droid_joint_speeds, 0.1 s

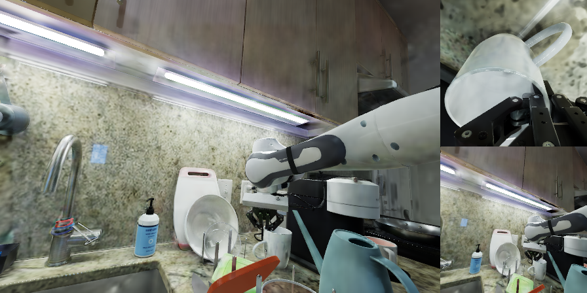R joints 22 86 -71 -49 62 112 46, 807 -127 82, 9 -24 -97, 92 38 -1, 7. Camera 492 490 292, 67 -73 14, -74 -66 9

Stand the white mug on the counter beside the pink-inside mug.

[0.01, -0.04, 0.04, -0.05, 0.00, 0.03, -0.03, 0.99]
